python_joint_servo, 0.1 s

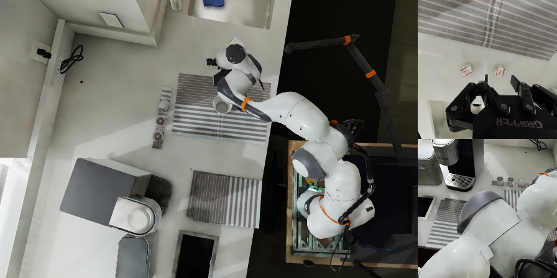R joints -66 43 17 -78 -17 135 39, 476 -642 86, 13 -22 -97, 99 13 11, 57. Camera 508 -186 1429, 0 -8 -100, -100 -4 0
arm.servo_j([-1.149, 0.743, 0.300, -1.369, -0.301, 2.349, 0.673])
arm.gripper.move(0.057)

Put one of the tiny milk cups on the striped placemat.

arm.servo_j([-1.150, 0.794, 0.318, -1.292, -0.282, 2.314, 0.639])
arm.gripper.move(0.056)
